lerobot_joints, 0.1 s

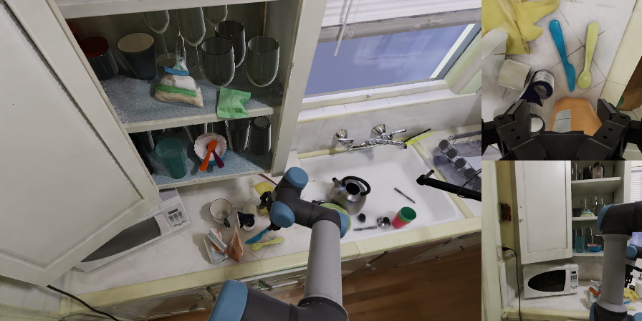R joints -251 -79 109 -108 -76 49, 331 -383 156, 16 26 -95, -85 52 0, 85. Camera 146 -5 1152, 36 -44 -82, -77 -64 0
{"j1.pos": -251.5, "j2.pos": -79.3, "j3.pos": 109.2, "j4.pos": -108.3, "j5.pos": -76.2, "j6.pos": 48.5, "grip.pos": 100}

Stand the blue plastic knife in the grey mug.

{"j1.pos": -251.5, "j2.pos": -79.3, "j3.pos": 109.2, "j4.pos": -108.3, "j5.pos": -76.2, "j6.pos": 48.5, "grip.pos": 95}
